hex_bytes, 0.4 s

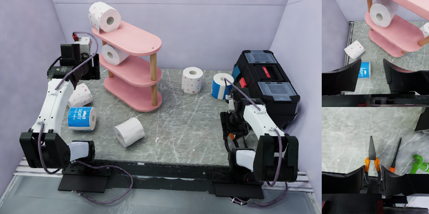R 301 813 665, -4 92 40, 100 2 4, 46. L -293 584 818, 3 43 90, 100 0 -4, 63. Camera 884, 0 69 72, 100 0 0

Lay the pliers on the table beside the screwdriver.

78083695F7D3855871FFF800800800800800800424
